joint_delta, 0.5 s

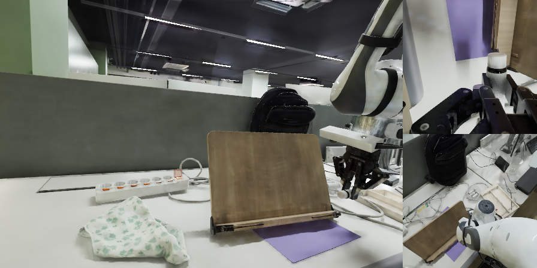R joints -66 14 24 -147 -2 166 55, 370 -295 106, 12 0 -99, 99 -9 12, 23. Camera 44 310 308, 91 -39 -12, -39 -92 7

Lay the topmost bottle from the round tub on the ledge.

R546451553409545573556477
